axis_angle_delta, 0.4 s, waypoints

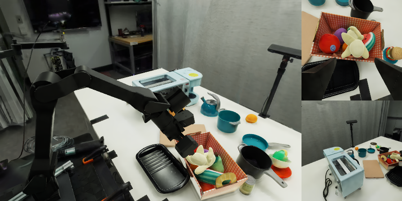R 453 -143 190, 50 -22 -84, -23 -97 12, 78. Camera 111 -476 648, 45 74 -50, 84 -54 -4

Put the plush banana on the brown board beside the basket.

position: 3.7 -2.4 -6.3; rotation: -0.54 -0.84 -0.08 2.2; gripper: 7.8
